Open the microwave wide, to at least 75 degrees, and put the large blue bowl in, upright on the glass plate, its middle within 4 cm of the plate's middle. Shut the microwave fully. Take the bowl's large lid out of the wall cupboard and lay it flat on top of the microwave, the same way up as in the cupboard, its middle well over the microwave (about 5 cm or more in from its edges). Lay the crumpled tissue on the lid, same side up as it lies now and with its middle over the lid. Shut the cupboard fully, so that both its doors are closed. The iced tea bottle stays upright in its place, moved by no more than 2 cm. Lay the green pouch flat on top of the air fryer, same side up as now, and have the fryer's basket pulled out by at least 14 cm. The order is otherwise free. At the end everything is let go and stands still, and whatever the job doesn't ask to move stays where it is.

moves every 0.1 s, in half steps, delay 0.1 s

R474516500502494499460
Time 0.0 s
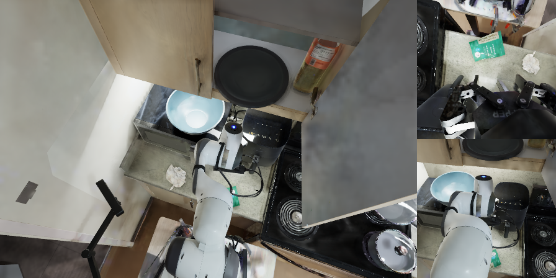C565 R519798351495599486401497513089e492698248

R449530501503486501460
R453528501503490501460
R460524501503490501465
R455524501504486500476
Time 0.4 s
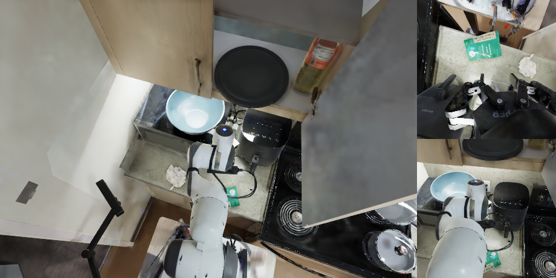C565 R511803351496599486400497504055e492698247

R434538501504484500485
R435538500504484500495
R442534501504484500500
R441534502504484500500
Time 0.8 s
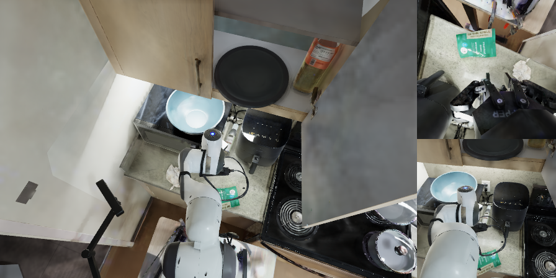C565 R498810351498599489400497491040e491698248

R437540504504484500500
R439540505503484503500
R442538506503484503500
R443540508505484502500
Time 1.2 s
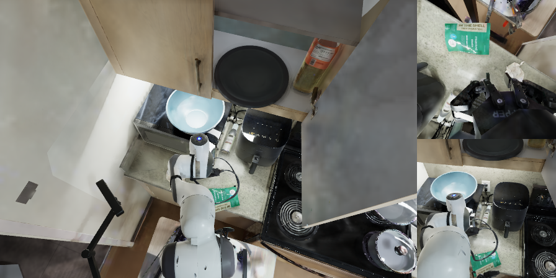C565 R485818352498600490402496479040e490698251

R442540510504482500500
R441542508504482500500
R443544514504482500500
R448544516505480502500
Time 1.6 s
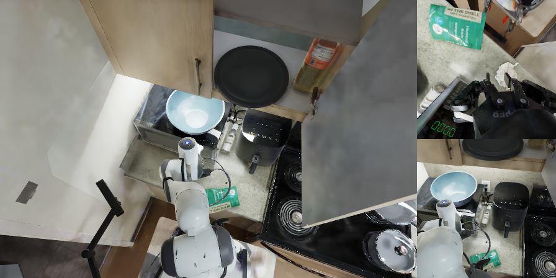C565 R473827353499600494406497466040e489699257

R448546516504480500500
R450546520504480500500
R451546524504478500500
R452548526504478500500
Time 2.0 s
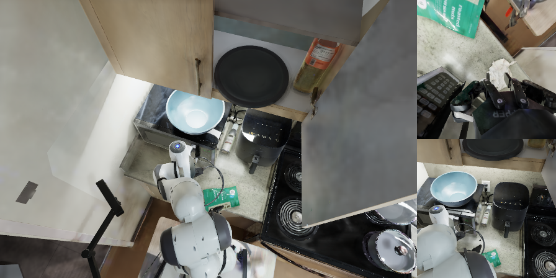C565 R462836357499600496413497451040e488700267

R455548528504478500500
R456546526504478500500
R465540525504482500500
R475530519503486501500
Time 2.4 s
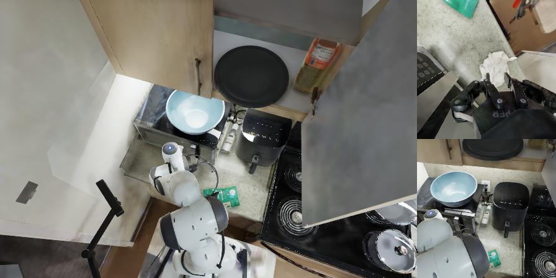C565 R453846361499600499421498438040e486704277

R478522515503490501500
R482518514503490501500
R484518513502492499500
R487516510502494499500
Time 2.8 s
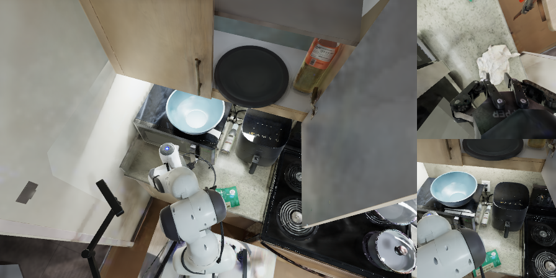C565 R449850364498600500426499433040e485706283

R488510509502496499500
R492508507503496501500
R492510507502496499500
R493510509502494499500
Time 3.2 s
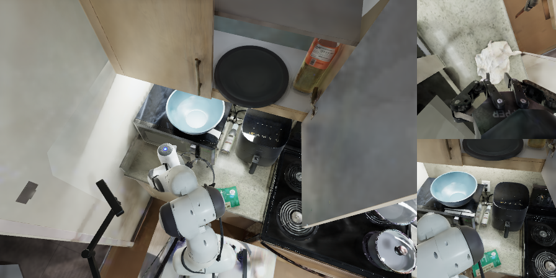C565 R447852365498600501428499430040e485708286

R492510507
R496504506
hold
hold
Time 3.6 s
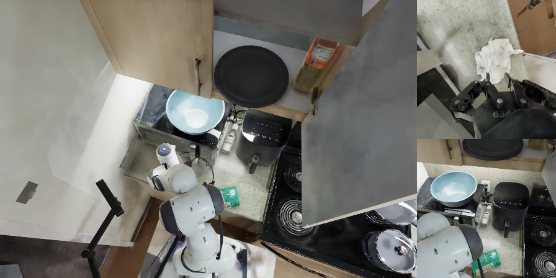C565 R446854366498600501430499429040e484708288

hold
R501506502
R500512500
R500518500
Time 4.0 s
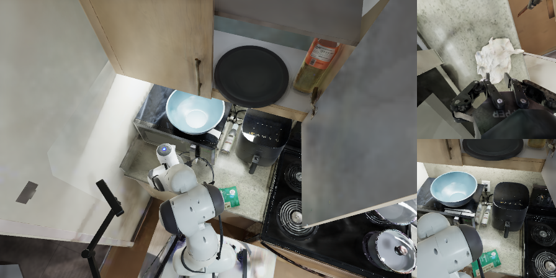C565 R447854366499600501429500429040e484709288

R500518500
R501514502
R500514500
R498514501
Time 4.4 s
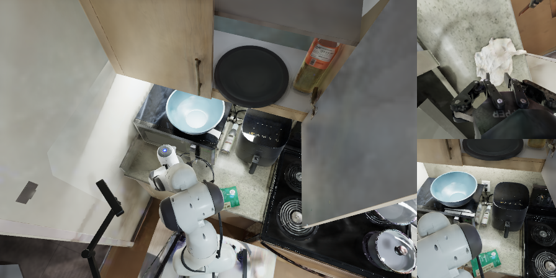C565 R447858366498600501429500429040e484710291

R500514500
R501514502
R501514502
R501516502
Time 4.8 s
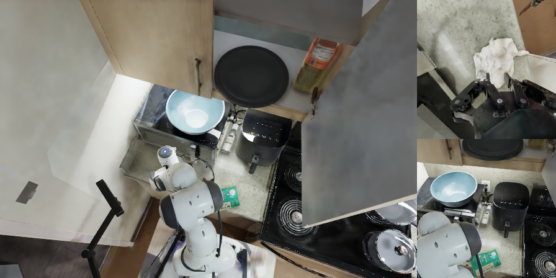C565 R447860365499600501429500429040e484711292

R500516500
R500500500
R500500500
hold
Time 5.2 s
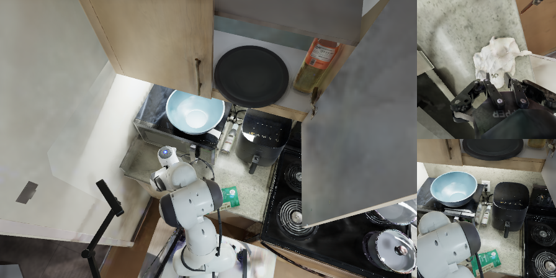C565 R447861366499600502429500429040e484712293

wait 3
R501502497
R501504497
R501506497
R516510485503506501500
R531510470503512503500
R547508456503516503500
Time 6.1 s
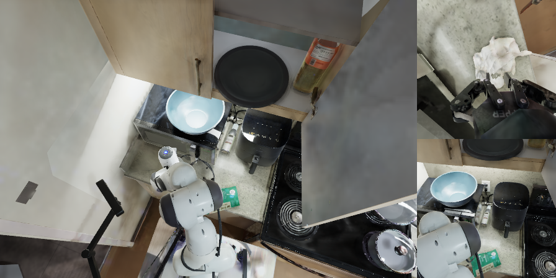C565 R449862364498600503426500432040e484711292

R548504453501516504500
R542504455501516504500
R539504458503518503500
R539504458503518503500
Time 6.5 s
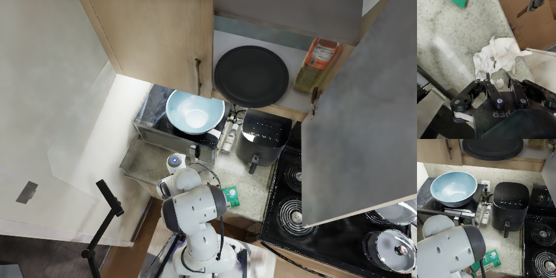C565 R458862356496600505419500442040e487708287

R538504459503518503500
R536504462503516501500
R533502463503514501500
R527502470501512502500
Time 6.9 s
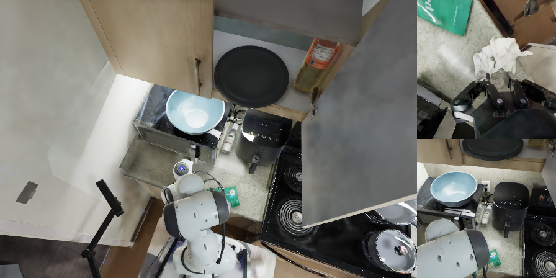C565 R465862349495600508412500452040e488706283

R517502483501506502500
R512502487500504500500
R511502485
R515504483500504500500
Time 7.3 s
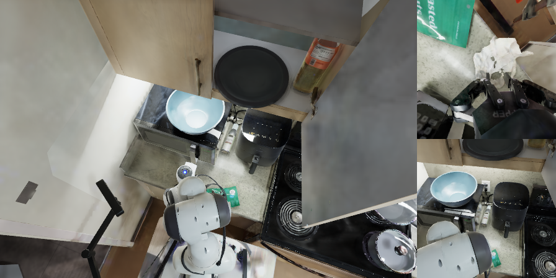C565 R468862347495599509410500456040e489705281

R513504484500504500500
R512506487501506502500
R513504484500506500500
R514502481500504500500
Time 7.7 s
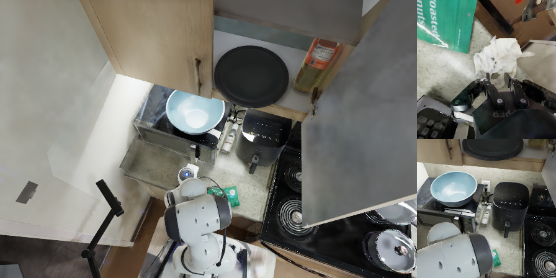C565 R470862345495599510409499459040e489704280

R509502486
R505502491
R500504496
R501504497
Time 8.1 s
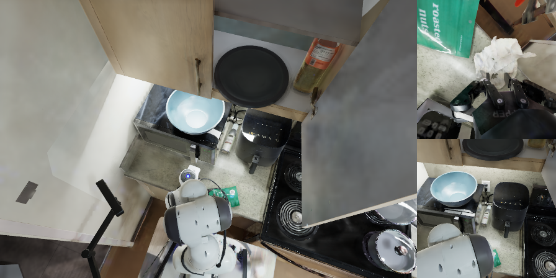C565 R471862344495599510408500460040e489704279

R500500500
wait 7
R500476500500500500460
R500450500501500502460
R503430501503502514464
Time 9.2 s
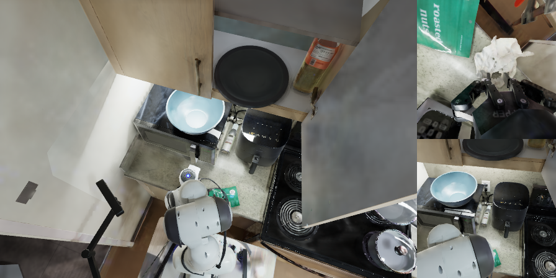C565 R471858344495599510408499460026e489703274

R502432499505502524474
R503448501507502529484e496488435
R501450504508502531495e505490442
R497468503506500519500
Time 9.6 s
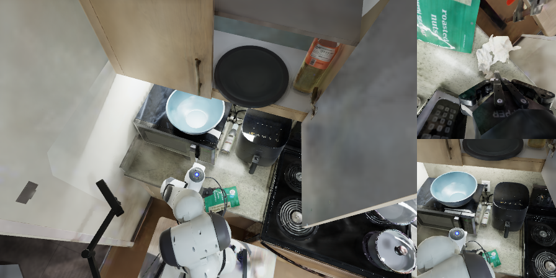C565 R472847344479597514409485462000e487699262

R501492502
R500504500
hold
hold
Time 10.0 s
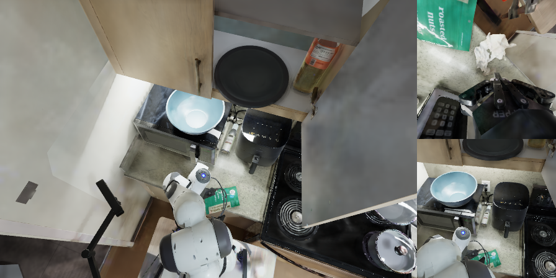C565 R472846344476596514410483461001e488699259

hold
hold
R501502497498504501500e501500502
R502508493494510507500e505500507
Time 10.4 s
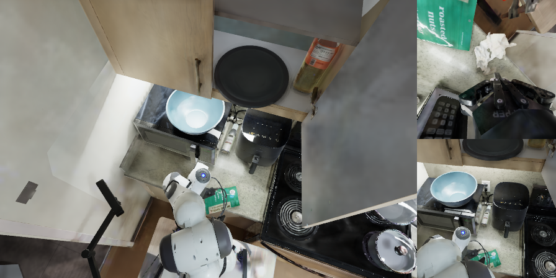C565 R472846344476596514409483462001e488699259

R502516484487516516500e509502516
R501522480482524526500e513504527
R498524484481532533500e514506535
R493520488481538538500e516506539
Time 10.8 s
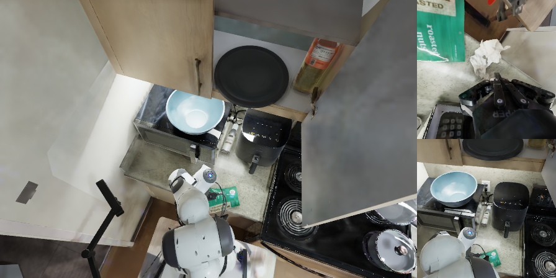C565 R472850340463592509408465482001e490699263

R488516496482542542500e517508543
R488506513488546546500e517510543
R494500535495550547500e516512545
R504492552501552545500e514514546
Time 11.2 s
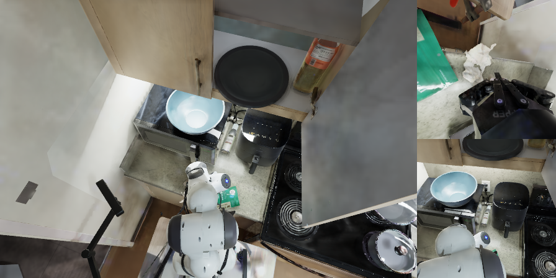C565 R470851342439578516424437517001e494701271

R519484570506552543500e511514543
R534476581513552538500e507514540
R552474587516550530500e504514537
R564474584520546522500e503514533
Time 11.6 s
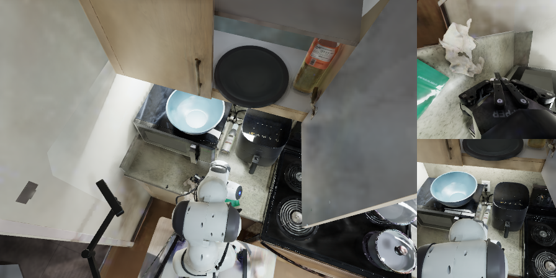C565 R477846357432557546455418536001e496704278

R570472578520540518500e501512530
R566476564520534512500e501510525
R553482546516524507500e498508518
R533490528510514503500e498504512
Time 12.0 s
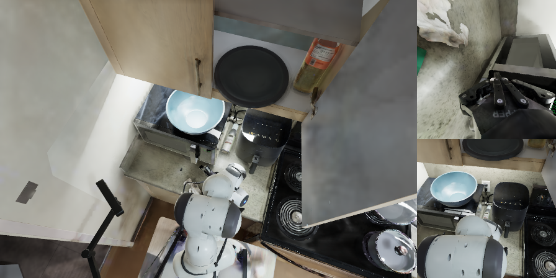C565 R490841370441543569473410533001e497705282

R513498512e498502505
R503502503
hold
hold
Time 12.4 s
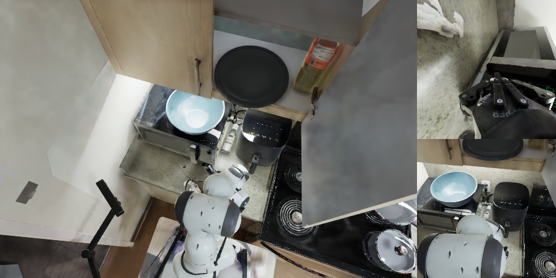C565 R491840372442542570474409533001e496706284

hold
R487504522
R473506541
R461510548
R464510538
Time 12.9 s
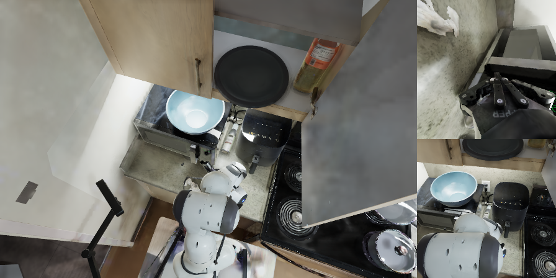C565 R487841378442542570473409532001e494707286

R467504524
R466502518
R471504498
R481502484
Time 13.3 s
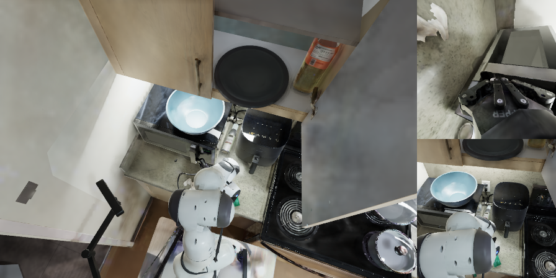C565 R480842381442542570474409533001e492708287

R480498461496496495500
R469492450493492494500
R457492442490488491500
R457494442490486491500
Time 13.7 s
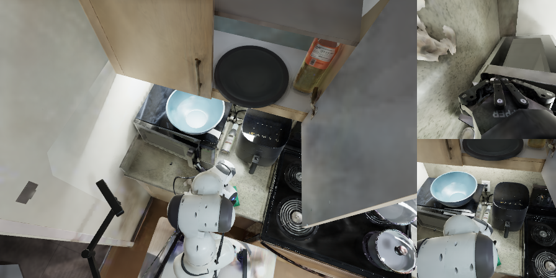C565 R474842371441547566468412535001e492705281

R471498460493490494500
R470494462491490495500
R462496453490488491500
R466494464493492492500
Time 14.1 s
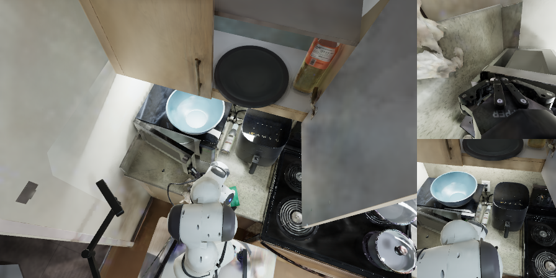C565 R467842362439555557460416537001e493702274

R478492466495494493500
R490498459493492494500
R512494448494492496500
R541486458
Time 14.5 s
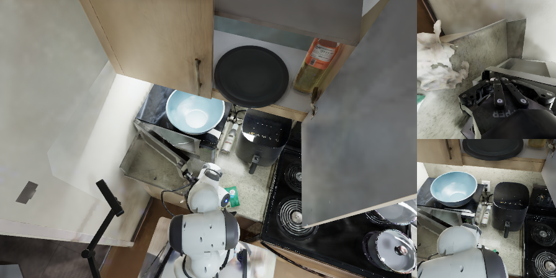C565 R464841354438560551454420538001e495700267

R568490486503498501500
R568492508
R557492540500494500500
R549496552498492501500
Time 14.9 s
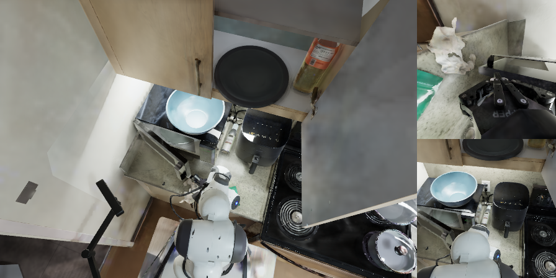C565 R478839354438559552454419537001e499700264

R533500545499494503500
R515498550499496503500
R498494559500496500500
R492494550
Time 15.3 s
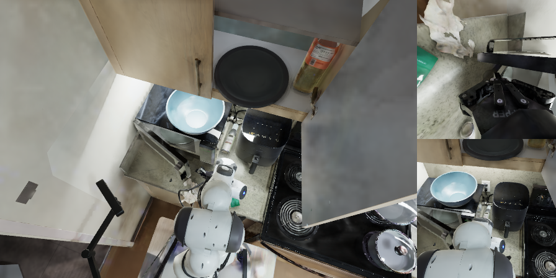C565 R482837365435558549454418535001e497702272

R468500534
R448498521500498500500
R451494524
R454498497502494495500
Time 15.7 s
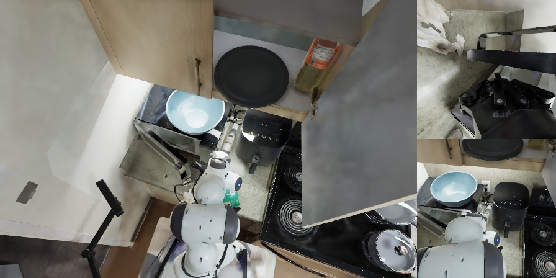C565 R473837371434559548452419534001e494702274

R456502466504490494500
R445498453506488493500
R444496456505488491500
R446498457505486491500
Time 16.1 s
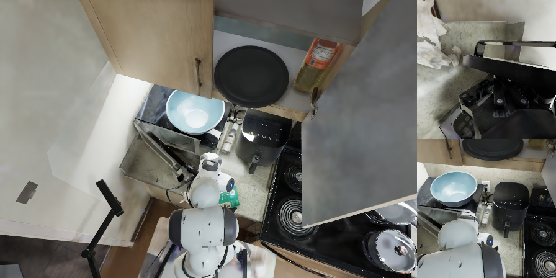C565 R463837364433560544446420527001e493701271

R446498455505486491500
R444498456506486493500
R442498456508486493500
R443498458507484491500
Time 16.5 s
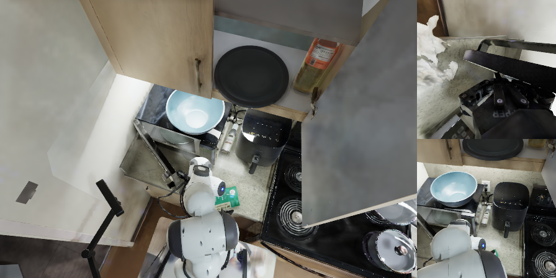C565 R451837355432562539439423517001e493700265

R442498463507484491500
R439498466507482491500
R437500465508482493500
R436500469507482491500
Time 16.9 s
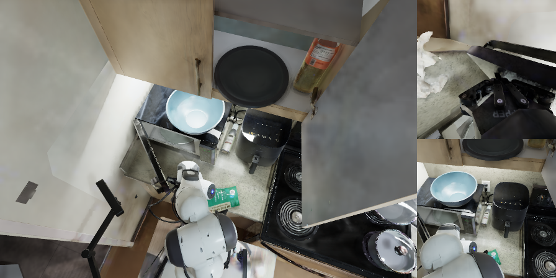C565 R438837347431565533433426504001e491699263

R433498473507482491500
R433498477507482491500
R432500482508482493500
R434502485510482492500
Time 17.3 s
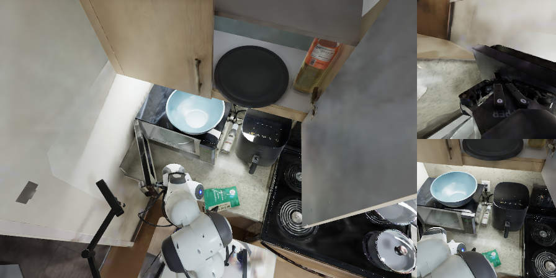C565 R425837341431567527429431491001e488699262

R433502488510482492500
R429500489508482493500
R429500494508480493500
R433502499508482493500
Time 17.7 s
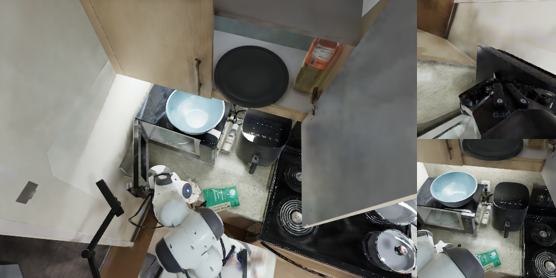C565 R410837339431569521428435476001e482700265

R435502500507482491500
R434500502508482493500
R433500505508482493500
R440502507506484493500
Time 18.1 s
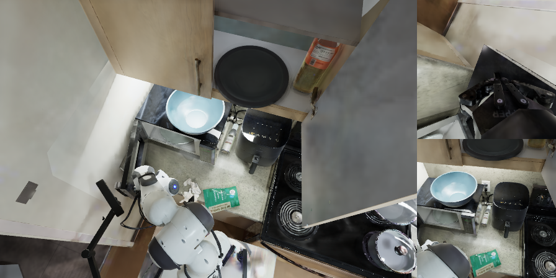C565 R396837339432572516429441462001e476702268

R465502505504490494500
R494486513505494496500
R514472520509496494500
R529460525512496491500
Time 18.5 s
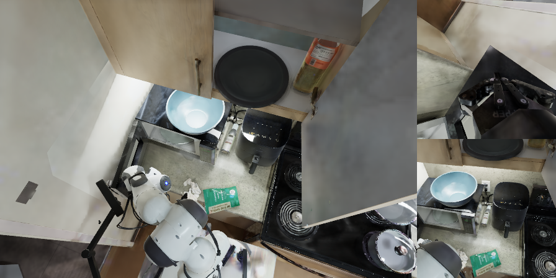C565 R393835341434574516429446455001e474703268

R539458521512498491500
R527476509504500494500
R510490503
R497504499
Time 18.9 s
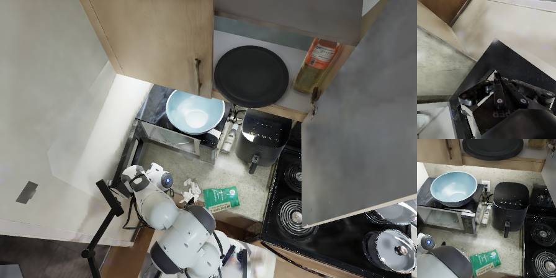C565 R398829344437576519427451453001e479701265

hold
hold
hold
hold
R521478509509492496540
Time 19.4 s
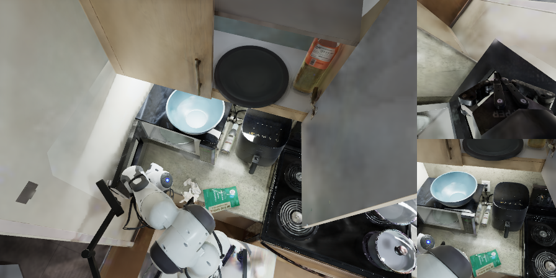C565 R398829344437576518427451453001e480701263

R541458516517484493540
R561432519520478492540
R569428516522474489534
R569428518521474487525
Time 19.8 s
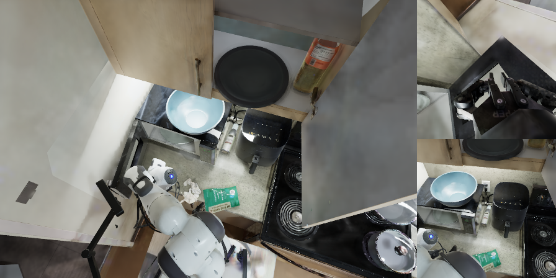C565 R408818349439577521432464435033e488699257

R566430521522474489516
R568432520521474487506
R569432522523474487500
R573430522521474483500
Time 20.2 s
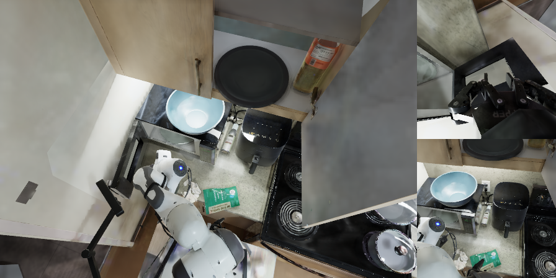C565 R422803354443579523444483419049e499699245

R575426526520474481500
R580426533517476478500
R579426535516480476500
R579432537512482471500
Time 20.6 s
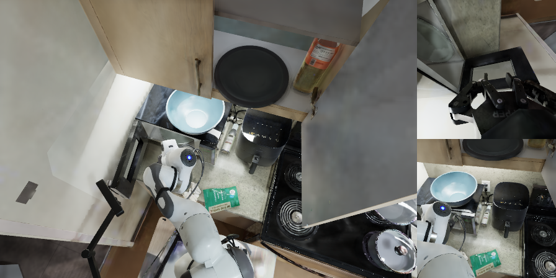C565 R438788361451583526457503410049e502700236

R579434537512484470500
R578434540508488467500
R579438542508490465500
R575444543504494462500
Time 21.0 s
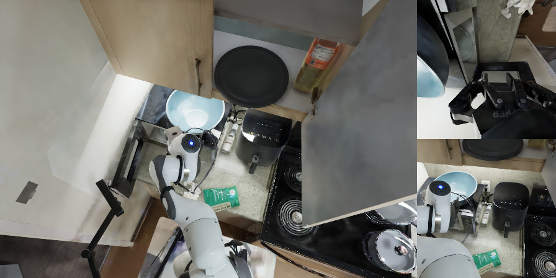C565 R454774369469591529469519407049e500700235

R574446546504496462500
R574446546504496462500
R573444544505496464500
R568448540504496466500
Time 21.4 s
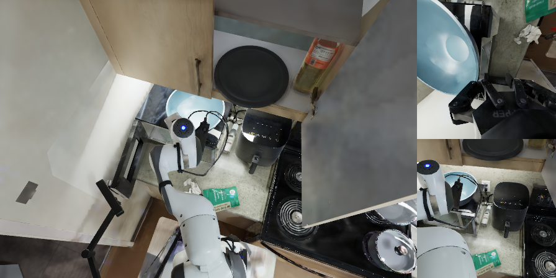C565 R470763379493595532479530407049e496699239

R560454537503496469500
R534476521502498482500
R511492506
R497504497
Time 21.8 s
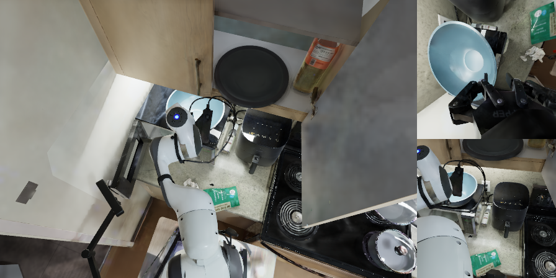C565 R478757384506594533485534407049e495698243

R497500497
R497500497
R497500497
hold
hold
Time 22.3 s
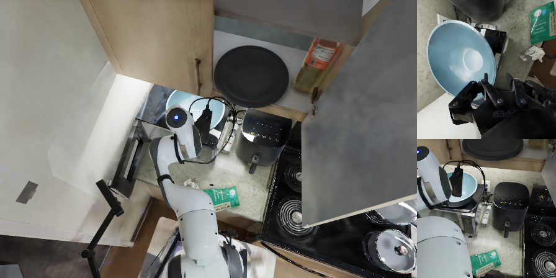C565 R478757384506594533485534407049e495698243

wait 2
R500518506
R501534513
R499544520
R499538520
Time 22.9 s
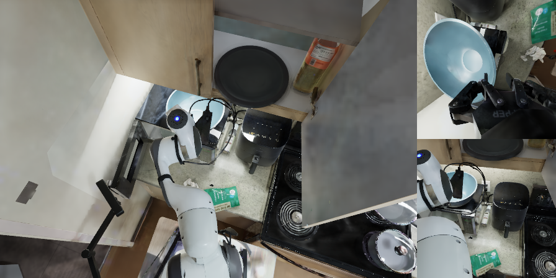C565 R478763386506594533485534407049e494698244

R499526513
R500514506
R500512506
R501514508
